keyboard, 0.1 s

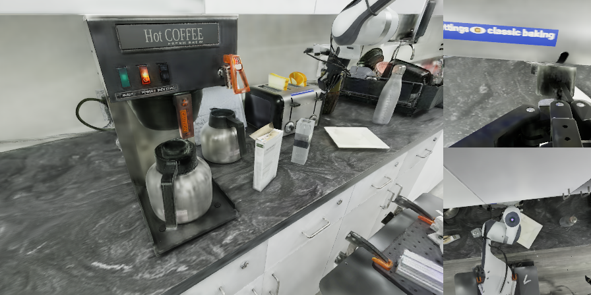R 408 256 866, -12 97 20, 84 -1 55, 0. Camera 426, -1 49 87, 100 3 0

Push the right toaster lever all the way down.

> f9 x1
